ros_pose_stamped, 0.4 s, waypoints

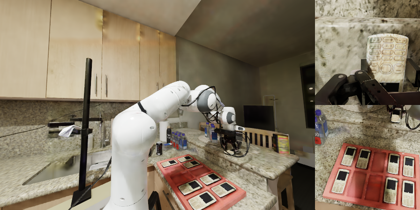R 768 -120 134, 0 0 -100, 28 96 0, 55. Camera -126 -287 467, 65 76 5, 76 -65 -1
pose: {position: {x: 0.7683, y: -0.1203, z: 0.1344}, orientation: {x: -0.139, y: -0.990, z: 0.001, w: 0.000}}
gripper: {position: 0.0550}

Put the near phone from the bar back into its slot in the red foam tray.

pose: {position: {x: 0.7543, y: -0.1102, z: 0.1661}, orientation: {x: -0.140, y: -0.990, z: 0.003, w: 0.001}}
gripper: {position: 0.0398}
